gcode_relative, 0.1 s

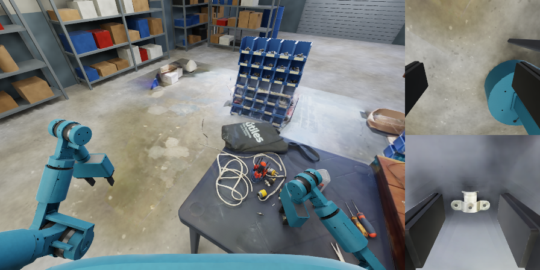R 406 -360 14, 1 1 -100, -100 3 -1, 44. L 476 416 179, 5 -2 -100, 0 -100 2, 72. Base. Camera 59 2 800, 75 0 -66, 0 -100 0

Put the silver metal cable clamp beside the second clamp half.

T1 G91 G1 X0.3 Y0.1 Z-1.1 A0.0 B0.0 C0.0 S43.8
